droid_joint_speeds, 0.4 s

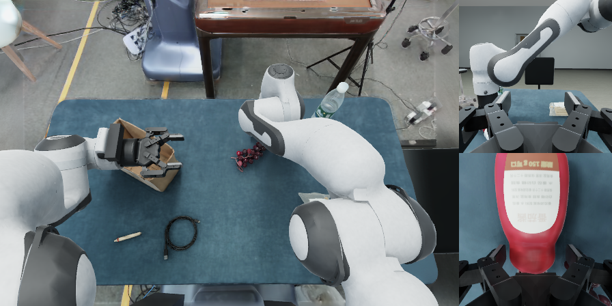R joints 3 53 8 -79 -9 130 36, 717 -129 30, -2 -1 -100, -92 -40 2, 78. L joints -26 23 46 -130 -89 70 103, 500 132 282, 9 -100 0, -100 -9 0, 70. Camera 252 -17 883, 39 2 -92, 6 -100 0

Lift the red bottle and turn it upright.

[0.00, 0.00, 0.00, 0.00, -0.01, 0.00, 0.01, 0.71, 0.00, 0.00, 0.00, 0.00, 0.00, 0.00, 0.00, 0.18]
